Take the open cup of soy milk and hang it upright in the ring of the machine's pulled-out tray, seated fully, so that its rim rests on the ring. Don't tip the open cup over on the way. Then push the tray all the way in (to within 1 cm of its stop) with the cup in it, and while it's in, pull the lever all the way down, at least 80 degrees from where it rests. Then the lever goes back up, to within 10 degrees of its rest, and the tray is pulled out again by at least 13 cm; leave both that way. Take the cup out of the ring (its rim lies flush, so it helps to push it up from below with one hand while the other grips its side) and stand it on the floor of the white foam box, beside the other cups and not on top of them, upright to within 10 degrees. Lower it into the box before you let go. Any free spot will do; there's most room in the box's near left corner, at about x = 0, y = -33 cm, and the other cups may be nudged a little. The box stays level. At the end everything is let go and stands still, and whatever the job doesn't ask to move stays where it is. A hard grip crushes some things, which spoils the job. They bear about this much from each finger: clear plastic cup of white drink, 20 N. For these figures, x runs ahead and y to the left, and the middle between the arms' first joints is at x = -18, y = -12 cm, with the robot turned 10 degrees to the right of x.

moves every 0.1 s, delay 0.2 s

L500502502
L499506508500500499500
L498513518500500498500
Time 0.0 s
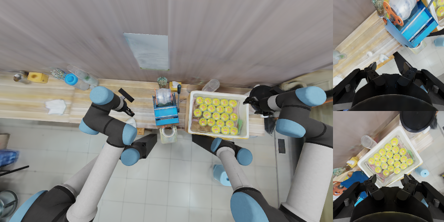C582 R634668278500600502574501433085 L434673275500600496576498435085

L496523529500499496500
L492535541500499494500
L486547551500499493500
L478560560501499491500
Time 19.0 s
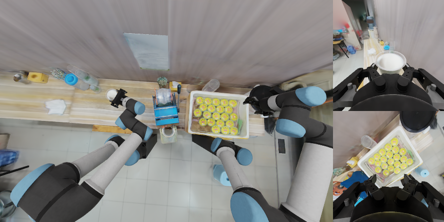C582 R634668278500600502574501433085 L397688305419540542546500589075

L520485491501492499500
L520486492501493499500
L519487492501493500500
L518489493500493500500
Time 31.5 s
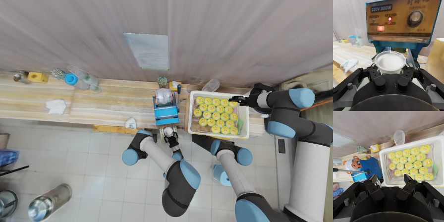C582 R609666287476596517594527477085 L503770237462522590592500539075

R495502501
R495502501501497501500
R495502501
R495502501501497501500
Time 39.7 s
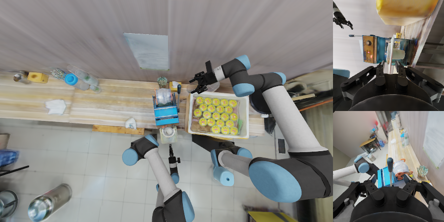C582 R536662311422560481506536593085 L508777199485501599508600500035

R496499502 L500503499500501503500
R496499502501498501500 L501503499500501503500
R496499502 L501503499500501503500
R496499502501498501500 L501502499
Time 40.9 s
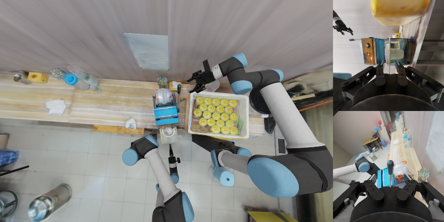C582 R533661312422559478499534594085 L508778199487500599500600500035

hold
hold
hold
hold
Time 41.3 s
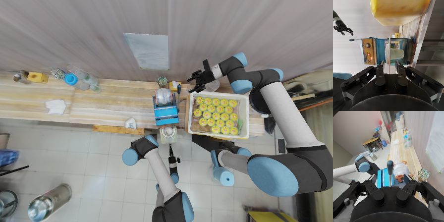C582 R533661312422559478499534594085 L508778199487500599500600500035

hold
L499499506
L498499512
L498500517
L498500521
L498500523
L498500520
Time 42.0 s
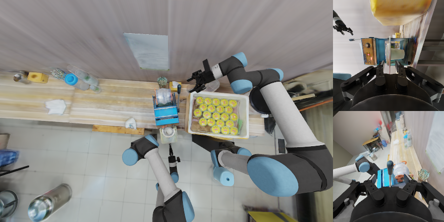C582 R533661312422559478499534594085 L508778201487499599500600501035

L498500518
L498500516
L498500512
L499500510
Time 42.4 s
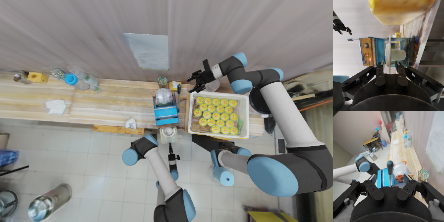C582 R533661312422559478499534594085 L507778206487499599500600501035

L499500506500500500468
L499500504500500500468
L500500502500500500468
hold
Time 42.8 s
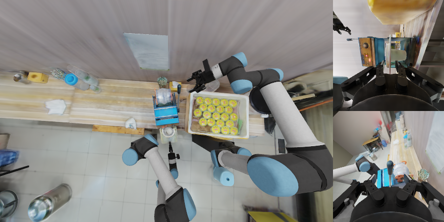C582 R533661312422559478499534594085 L507778208487499599500600500035

L500500501500500500478
L500500501500500500491
hold
hold
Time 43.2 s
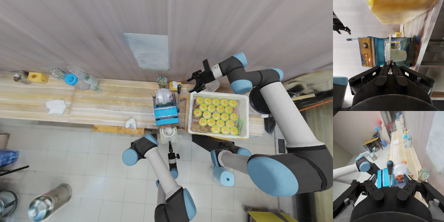C582 R533661312422559478499534594085 L507778208487500599500600500006

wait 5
R496503499 L499500506
R492505498 L498500512
R488508497 L498500518
R485510496 L497500521
R483512496 L497500524
R482513496 L497500525
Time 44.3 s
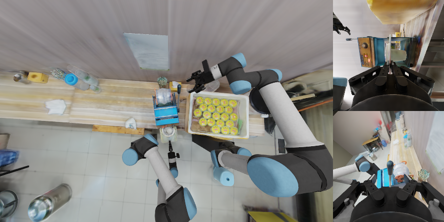C582 R531662312422559478499534594085 L507778211487500599500600500006

R483513497 L497500524
R483513497 L497500524
R483513496 L497500524
R482514496 L497500524
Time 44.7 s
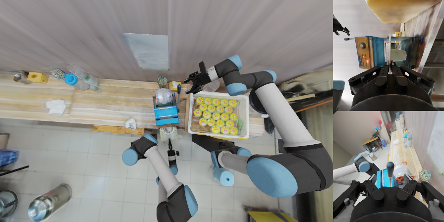C582 R528664311422559478499534594085 L506778216487500599500600500006

R482514496 L497500525
R482514496 L497500525
R482514496 L497500525
R483514496 L497500523
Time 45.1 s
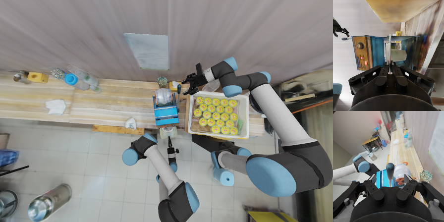C582 R524667310422559478499534594085 L505778222487500599500600500006

R486512496 L497500523
R490509497 L497500524
R492507498 L497500524
R494506499 L497500525
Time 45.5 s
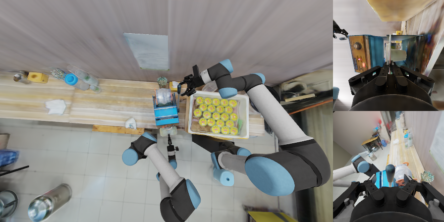C582 R520669309422559478499534594085 L504778228487500599500600500006

R495506499 L497500525
R495505499 L497500525
R496505499 L497500524
R496505499 L497500524
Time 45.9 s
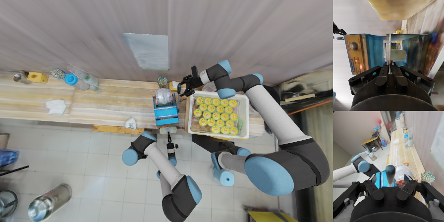C582 R519670309422559478499534594085 L504778233487500599500600500006

R496504499 L497500524
R497504499 L497501524
R497504499 L497501525
R497504499 L497501525
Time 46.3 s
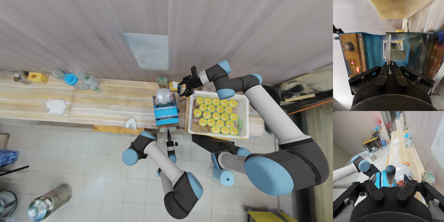C582 R519671308422559478499534594085 L503778239487500599500600500006

R497504500 L497501525
R498503500 L498500523
R499502500500500500460 L498501520
R500501500500500500460 L498501517
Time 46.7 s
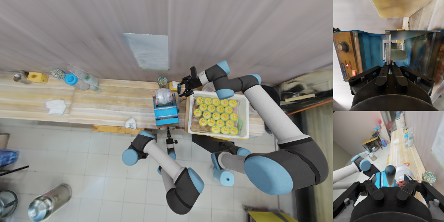C582 R518671308422559478499534594085 L502778245487499599500600501006

R500500500500500500460 L499501513
R500500500500500500460 L499501510
R501498494502498501460 L500501506
R502496489505495501473 L500501503
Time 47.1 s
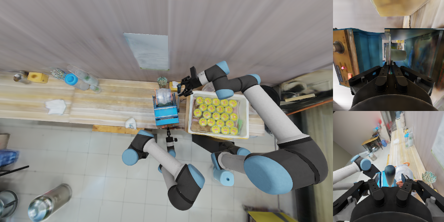C582 R518672308422559478499534594063 L501778249487499599500600501006

R502494483507493502485
R503492479509491502487
R503491479509491502500
R503492478509491503500
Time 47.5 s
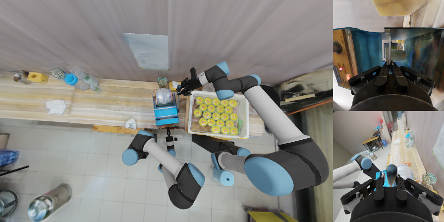C582 R518672306422559477496532595030 L501778250487499599500600501006

R503492477509490503500
R503492476510490503500
R503492475510489503500
R503492476509490503500
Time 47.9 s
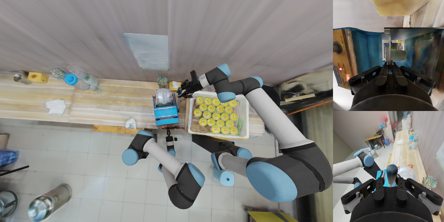C582 R519670301423559476488524596030 L501778250487499599500600501006

R503493476509490503500
R503494476509490503500
R503494475510490503500
R503495474510490503500
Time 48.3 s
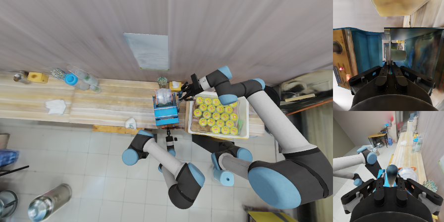C582 R519669296423559473479517596030 L501778250487499599500600501006

R503495476509491503500
R503496476509491503500
R504496475509490503500
R504497474509490504500
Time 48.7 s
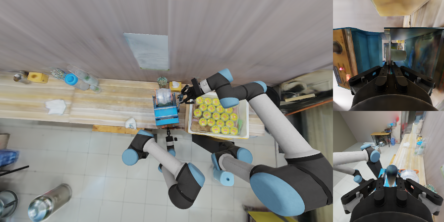C582 R520668291424559472471509595030 L501778250487499599500600501006

R504497474510490504500
R503498475509490503500
R503498475509490503500
R503499475509490503500
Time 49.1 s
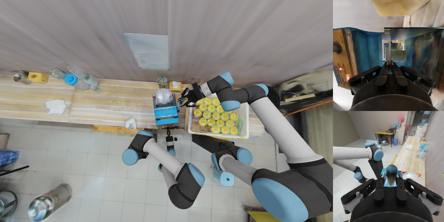C582 R521668285425559470464501593030 L501778251487499599500600501006

R504500474509490503500
R504500474509490504500
R504500473509490504500
R503500479507493503500
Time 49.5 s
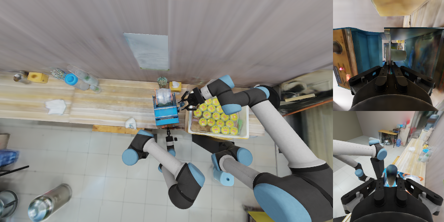C582 R521668280425559468457494590030 L501778251487499599500600501006

R503501479507493503500
R503501479507493503500
R503502477507492503500
R503503476507491503500
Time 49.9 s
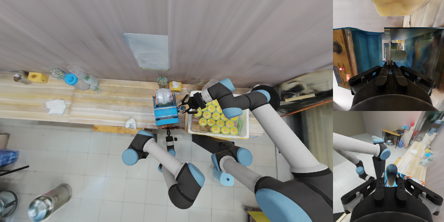C582 R522669274426559467451487586030 L501778251487499599500600501006

R503503475508491503500
R503503478507492503500
R503504478507492503500
R503504477507492503500
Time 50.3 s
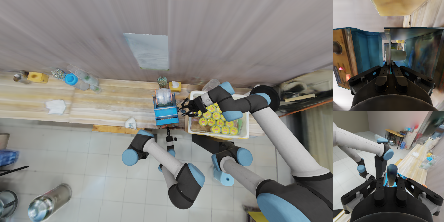C582 R523670269427559465446480582030 L501778251487499599500600501006

R504505476507492503500
R504506475507491503500
R504506475507491503500
R504507475507491503500
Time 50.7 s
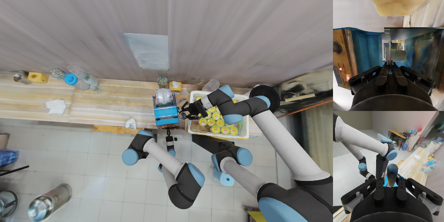C582 R523671264427559464441475577030 L501778251487499599500600501006

R504507475507492503500
R504508476506492503500
R504509476506492503500
R503510476506492503500
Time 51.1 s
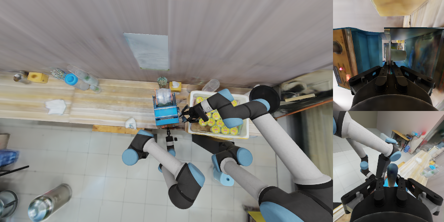C582 R524673258429559462437469571030 L501778251487499599500600501006

R503510476506492503500
R503510476506492503500
R503509478506492503500
R504510479506493503500
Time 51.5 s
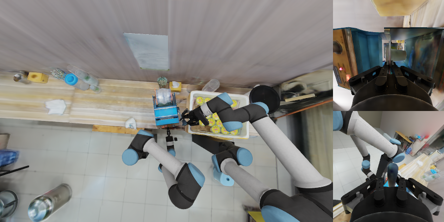C582 R525675253429558460433464565030 L501778251487499599500600501006

R504511479506493503500
R504512479506493503500
R504513479505493503500
R504514479505492503500
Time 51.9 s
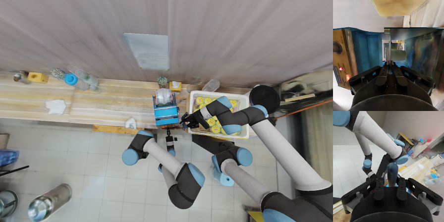C582 R525678248430558458431459559030 L501778251487499599500600501006

R504514479505492503500
R504514479505492503500
R504512482505494502500
R504513482505494502500
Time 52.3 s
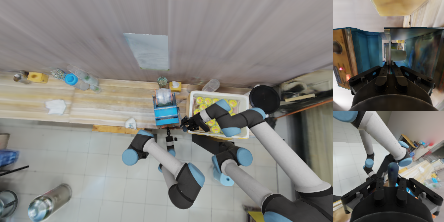C582 R526681243431558456428455553030 L501778251487499599500600501006

R503514482505494502500
R503515482505494502500
R503517482504493502500
R504517482504493502500
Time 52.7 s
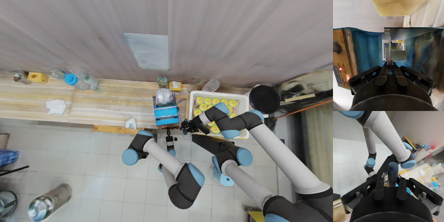C582 R527684239432558455427452548030 L501778251487499599500600501006

R504517481504493502500
R504518481505493502500
R504518482505493502500
R504518483505494502500
